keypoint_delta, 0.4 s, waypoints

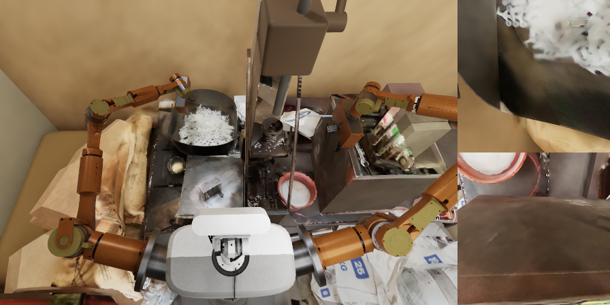R 425 863 573, -3 100 2, -1 -2 100, 84. L -203 1031 905, 2 93 37, -7 37 -93, 84. Camera 1286, 1 86 51, 100 -1 0

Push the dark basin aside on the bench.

R499499502 L499561500502494518498507484
